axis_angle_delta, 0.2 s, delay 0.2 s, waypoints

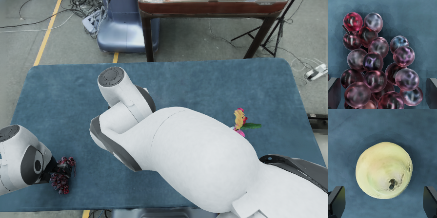R 493 112 123, 0 -1 -100, -95 -30 0, 70. L 281 417 29, -27 -2 -96, -11 99 1, 73. Camera 226 -27 851, 40 1 -91, 2 -100 -1

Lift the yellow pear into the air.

right position: -0.1 0.0 0.1; rotation: 0.79 0.48 -0.38 0.8; gripper: 7.0
left position: -0.4 -0.1 0.0; rotation: -0.25 -0.24 0.94 1.4; gripper: 8.5
